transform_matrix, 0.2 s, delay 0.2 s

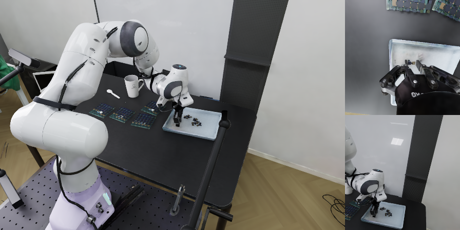R 621 -83 17, -1 0 -100, 99 14 -1, 34. Camera -285 -437 862, 71 31 -63, 39 -92 -1
matrix: -0.143 0.990 -0.013 0.621 0.990 0.143 0.004 -0.083 0.005 -0.013 -1.000 0.017; gripper: 0.034

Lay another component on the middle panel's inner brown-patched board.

matrix: -0.143 0.990 -0.005 0.622 0.990 0.143 -0.002 -0.084 -0.001 -0.006 -1.000 0.015; gripper: 0.000
